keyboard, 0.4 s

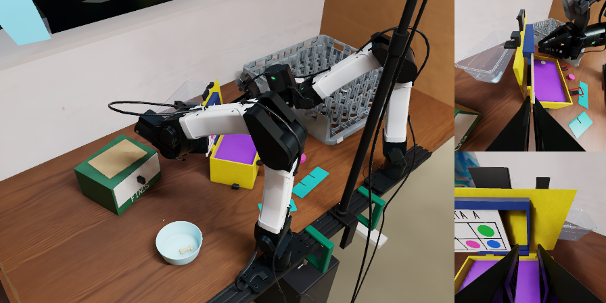R 11 700 1007, -90 37 25, 26 0 96, 25. L -74 682 847, 31 49 81, 95 -16 -26, 3. Camera 881, 0 66 75, 100 0 0

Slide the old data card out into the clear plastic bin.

R> a13 f5 w4 x1 L> x3
